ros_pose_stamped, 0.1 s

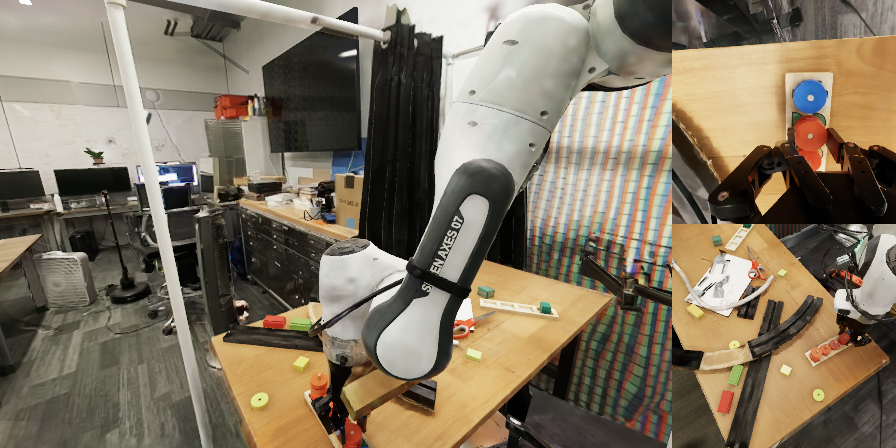R 414 161 39, 0 -1 -100, 25 97 -1, 36. Camera 134 463 518, 69 -68 -24, -71 -71 -3
pose: {position: {x: 0.4142, y: 0.1609, z: 0.0391}, orientation: {x: -0.124, y: -0.992, z: 0.004, w: 0.002}}
gripper: {position: 0.0360}

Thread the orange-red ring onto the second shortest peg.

pose: {position: {x: 0.4144, y: 0.1610, z: 0.0390}, orientation: {x: -0.124, y: -0.992, z: 0.004, w: 0.002}}
gripper: {position: 0.0052}
